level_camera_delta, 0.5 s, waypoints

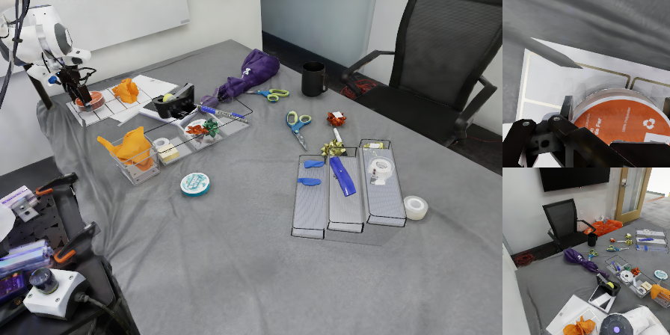R -658 608 1033, -2 100 -2, -77 0 64, 86. Camera 632, -4 68 74, 100 6 0

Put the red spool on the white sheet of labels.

R498516508502502497502
